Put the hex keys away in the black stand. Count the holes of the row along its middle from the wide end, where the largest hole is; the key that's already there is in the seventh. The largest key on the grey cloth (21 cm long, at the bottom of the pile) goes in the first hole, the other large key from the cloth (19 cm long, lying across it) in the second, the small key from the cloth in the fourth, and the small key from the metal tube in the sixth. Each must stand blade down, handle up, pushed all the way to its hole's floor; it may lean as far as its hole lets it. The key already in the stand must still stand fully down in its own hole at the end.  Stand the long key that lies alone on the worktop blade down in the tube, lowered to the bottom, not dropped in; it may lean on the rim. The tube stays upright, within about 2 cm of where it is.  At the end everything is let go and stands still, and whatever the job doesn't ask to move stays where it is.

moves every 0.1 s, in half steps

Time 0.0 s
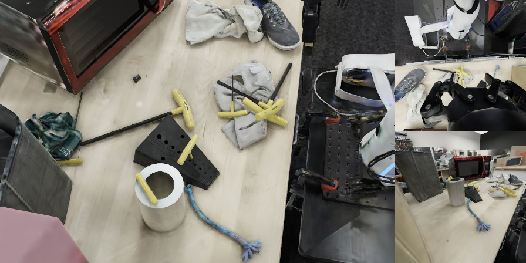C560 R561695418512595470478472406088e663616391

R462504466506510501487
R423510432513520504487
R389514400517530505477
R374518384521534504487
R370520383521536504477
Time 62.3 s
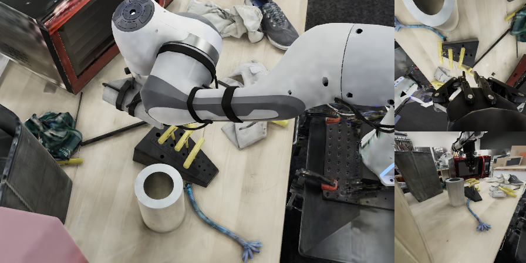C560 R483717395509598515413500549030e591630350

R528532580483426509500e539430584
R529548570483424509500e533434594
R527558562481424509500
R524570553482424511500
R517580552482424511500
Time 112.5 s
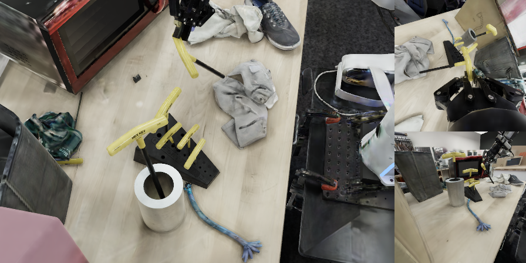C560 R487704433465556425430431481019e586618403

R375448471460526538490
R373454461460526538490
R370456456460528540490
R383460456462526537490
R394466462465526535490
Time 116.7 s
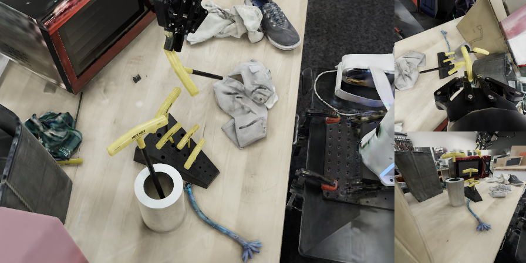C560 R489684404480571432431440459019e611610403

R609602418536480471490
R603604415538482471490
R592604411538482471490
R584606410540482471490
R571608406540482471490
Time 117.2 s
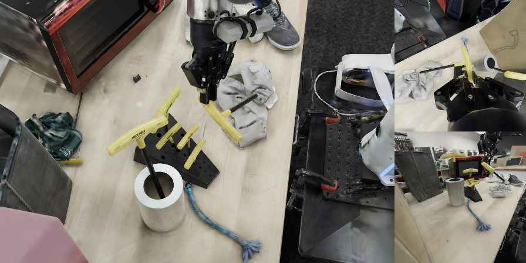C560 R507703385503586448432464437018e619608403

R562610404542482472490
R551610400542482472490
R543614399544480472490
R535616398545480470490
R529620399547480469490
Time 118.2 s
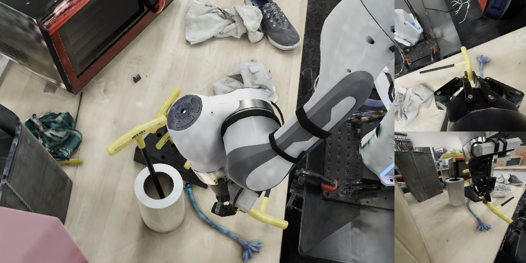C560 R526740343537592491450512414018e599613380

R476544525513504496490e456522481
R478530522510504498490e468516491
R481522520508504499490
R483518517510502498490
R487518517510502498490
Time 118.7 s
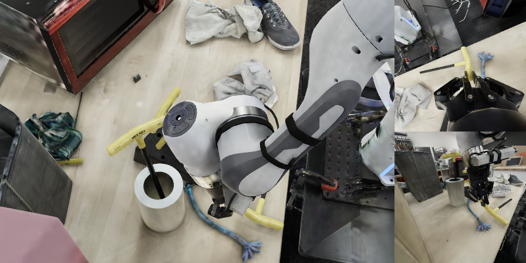C560 R524744344538592492449513415018e596615378

R486516515510502498490
R487514517510502498490
R487514517509502496490
R489512516509502496490
R489512516509502496490
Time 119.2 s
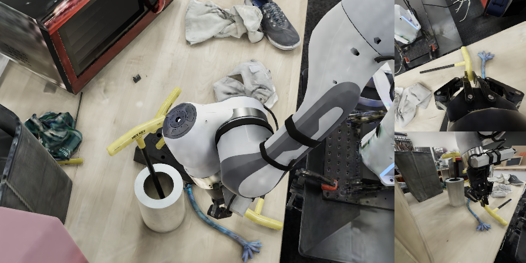C560 R524745345538592493449514415018e595615378

R490510514508502497490
R494506509506502497490
R497502505
hold
hold
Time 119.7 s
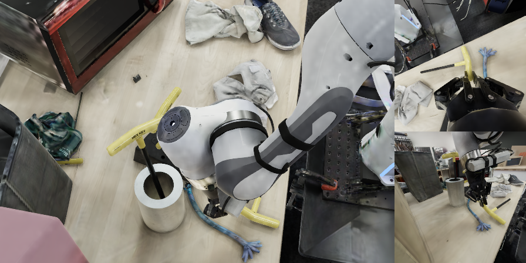C560 R522746346538592495448517416018e593616377

hold
R504498501
R504498501
R504498499
R504498499
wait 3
R502498500500500500515
R502498500500500500515
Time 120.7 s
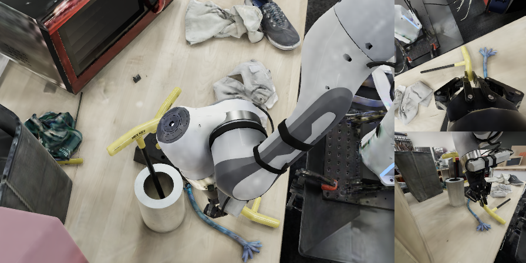C560 R523746346539592495448518416022e593616377

R502498500500500500515
R500498500498500500507
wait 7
R496488499
R492474499
R482452501500500502500
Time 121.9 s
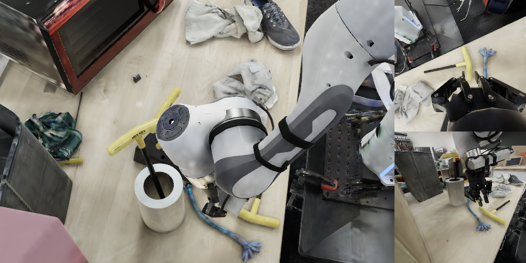C560 R522744346539592495448517416033e594616378

R472434503
R478446502505498515500
R489464504509496529500
R508494501514494544500
R525516494516494558500
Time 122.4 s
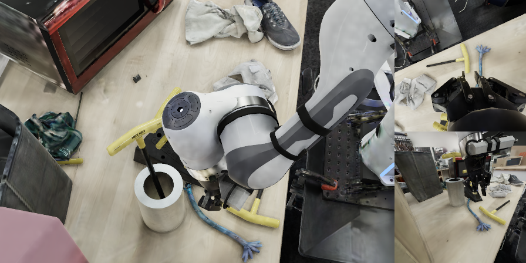C560 R518737347526597499448513415033e600613381

R541528489517492564500
R548530485514492567500
R549524487511492561500
R545520488507492554500
R535514490503494542500
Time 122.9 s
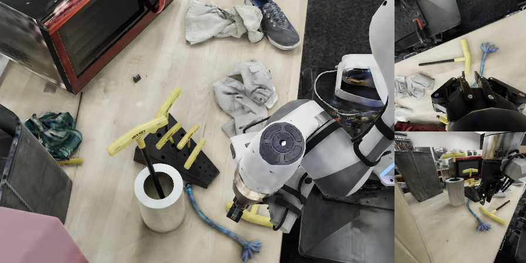C560 R524742346488599511450504413033e613609388

R525510492500496533500
R513504494497498519500
R505500495496500511500
R499498494497500507500
R497498492497500505500
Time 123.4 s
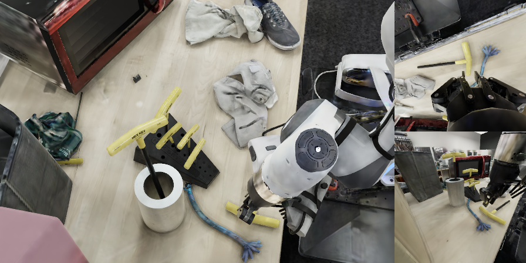C560 R526743345479597512451500413033e617608390

R499500492
R501502494
hold
hold
hold
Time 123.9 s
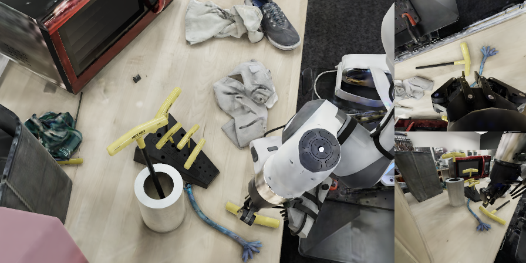C560 R527743345477597511451498413033e617608390

hold
hold
R498518502
R497538505
R495552505500500502500
R493562505
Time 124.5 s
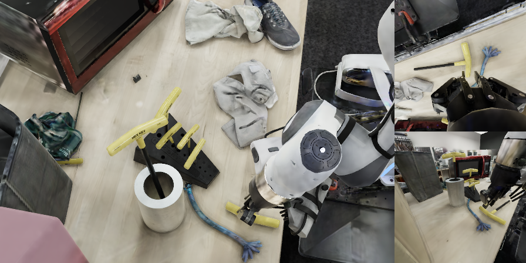C560 R527746345476597510451497413033e615608389

R491562504
R488556502
R486546500
R484536499
R482524499
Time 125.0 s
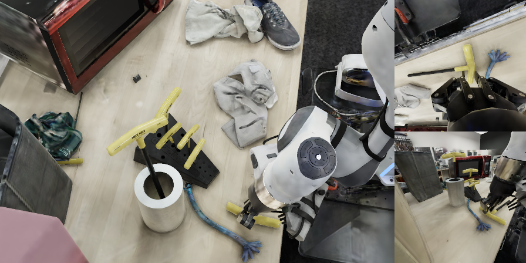C560 R527754346476597510451497413033e609610385

R482516499
R482512499
R484508499
R486508498
R489506498
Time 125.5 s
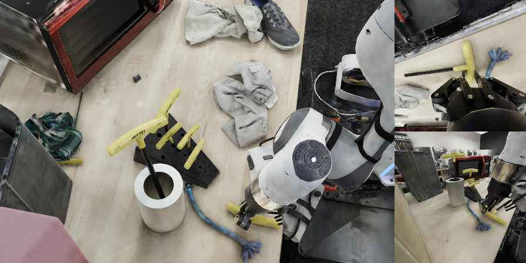C560 R525755346476597510451497413033e607610384

R496504499500500500467
R500502498500500500467
R502500498500500500471
R504500499500500498480
R506500499500500498480
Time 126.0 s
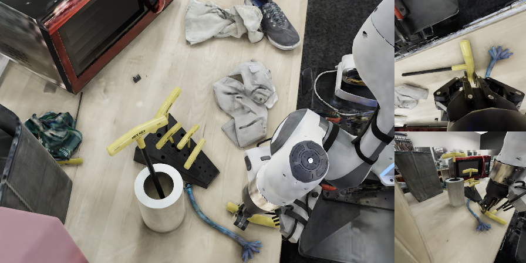C560 R524756346476597511451497413020e606611383

R506500499500500498480
R506500499
R506500499
R504500499
R504500499
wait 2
R503500504
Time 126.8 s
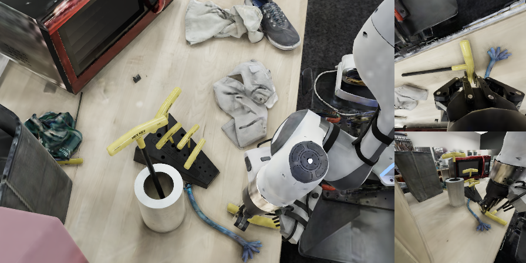C560 R524756345477597510451497413020e606611383

R503500504
R503500504
R503500504
R503500504
R503500504
R503500504
R503500504
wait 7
R503484504
R500470502
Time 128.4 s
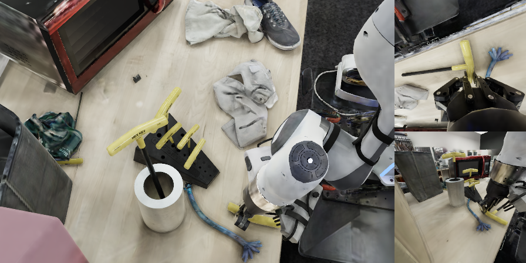C560 R525756346478597511451498413020e607610384

R500438500
R495408493
R492364489497500505490
R492334487495500507490
R486312490493498507490
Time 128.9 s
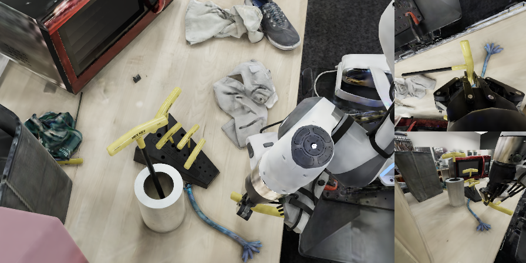C560 R526740348479597512450500413020e618608391

R479302494491498508490
R459308507485498507490
R438316519481498507490
R415330533473500507490
R398340544469500508490
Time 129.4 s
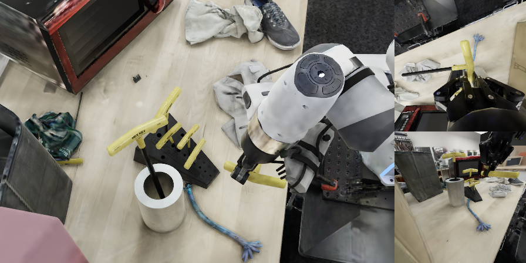C560 R519709352477597502451490413020e634609405

R387346548467500508490
R381348551467500508490
R381352549467500508490
R380356548465500508490
R380364546463500509490
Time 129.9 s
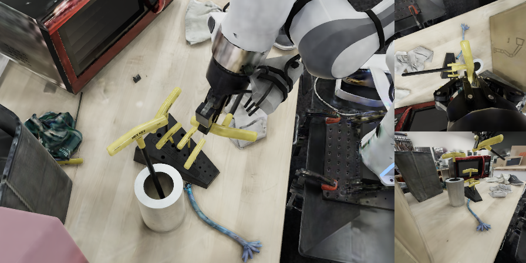C560 R502685363474594479452469418020e634610411

R378372546461500509490
R376384546457500510490
R376392546457502510490
R377402548453502510490e416492460
R377406548453502510490e408492449
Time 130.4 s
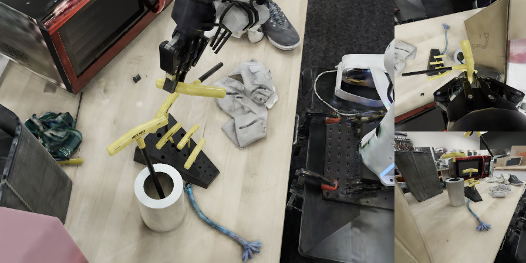C560 R489668371472583452454445431020e628610412

R377414550451504511490
R375422552451504511490
R377428552451504511490
R377434552453504512490
R381452549457504512490
